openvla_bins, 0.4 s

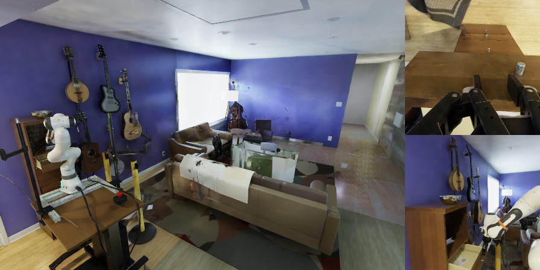R -1518 238 2124, -13 90 41, -51 29 -81, 36. Camera 1016, 0 -96 -28

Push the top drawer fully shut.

71 119 163 139 124 139 106
